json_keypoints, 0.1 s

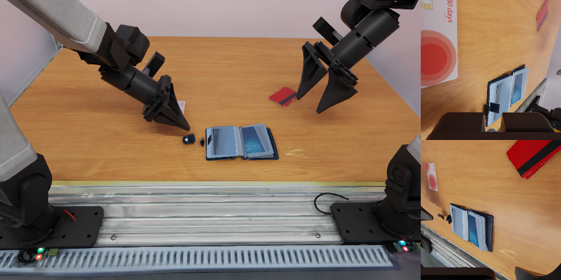R 230 -207 105, -2 57 -82, 3 -82 -57, 66. L 213 68 50, -1 -77 -64, 5 -64 77, 0. Camera -196 31 425, 70 -3 -71, -3 -100 2
{"right": {"points": [232.0, -274.4, 204.3, 228.5, -171.0, 129.8, 231.3, -242.0, 81.0]}, "left": {"points": [215.1, 160.2, 126.3, 213.8, 61.2, 57.7, 212.8, 73.9, 42.3]}}

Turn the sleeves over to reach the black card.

{"right": {"points": [222.1, -232.2, 192.1, 219.2, -128.4, 117.9, 219.1, -200.2, 68.6]}, "left": {"points": [218.1, 115.1, 137.6, 218.9, 30.0, 52.4, 218.3, 45.3, 39.5]}}
